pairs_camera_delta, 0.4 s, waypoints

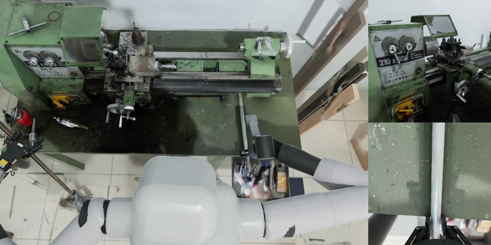R 270 139 1131, 0 24 97, 100 -4 1, 16. L -532 47 922, 47 -72 51, 87 46 -16, 70. Camera 1133, -1 -32 -95

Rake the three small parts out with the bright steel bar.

R: position x=+1 y=-23 z=+8 rotation rx=+2.4 ry=+0.2 rz=-0.7 grip=-16
